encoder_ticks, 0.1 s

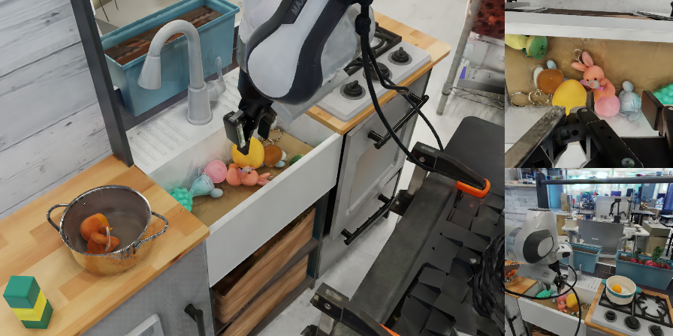R joints -16 58 5 -102 -12 166 2, 629 -105 205, 12 -1 -99, 8 100 0, 49. Camera 240 422 823, 41 -55 -72, -80 -60 0
1861,2703,2106,891,1916,3937,2071,49

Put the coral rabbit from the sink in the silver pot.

1859,2736,2099,933,1920,3937,2075,49
